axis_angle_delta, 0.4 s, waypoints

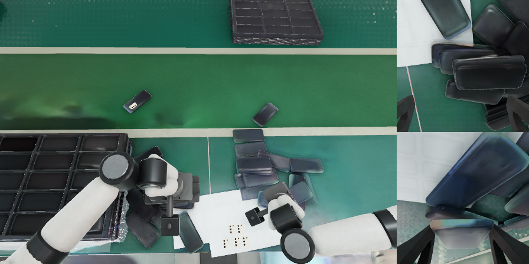R 285 -159 59, 20 -44 -87, 92 38 2, 53. L 302 180 139, -3 0 -100, 1 100 0, 90. Camera 187 128 754, 45 -3 -89, -4 -100 2

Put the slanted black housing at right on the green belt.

right position: 2.1 -0.6 0.4; rotation: -0.12 -0.16 0.98 2.2; gripper: 4.2
left gripper: 8.9
